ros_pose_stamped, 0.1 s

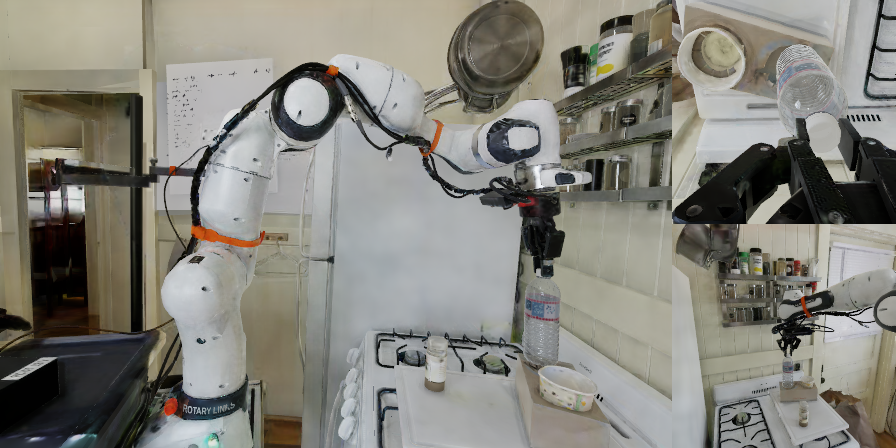R 659 -43 326, 14 -5 -99, 35 94 0, 27. Camera 76 -618 456, 22 97 -8, 97 -22 5
pose: {position: {x: 0.6593, y: -0.0432, z: 0.3260}, orientation: {x: 0.175, y: 0.982, z: -0.014, w: 0.076}}
gripper: {position: 0.0267}

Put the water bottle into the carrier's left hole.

pose: {position: {x: 0.6713, y: -0.0558, z: 0.3321}, orientation: {x: 0.169, y: 0.983, z: -0.011, w: 0.072}}
gripper: {position: 0.0000}
